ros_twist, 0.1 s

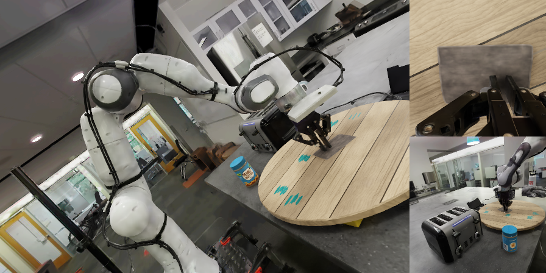R 554 -150 71, -1 -5 -100, -94 34 -1, 15. Camera 112 -680 432, 27 95 -15, 72 -30 -62

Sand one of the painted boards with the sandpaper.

twist: {linear: {x: -0.046, y: -0.007, z: 0.000}, angular: {x: 0.00, y: 0.00, z: 0.00}}
gripper: {position: 0.014}
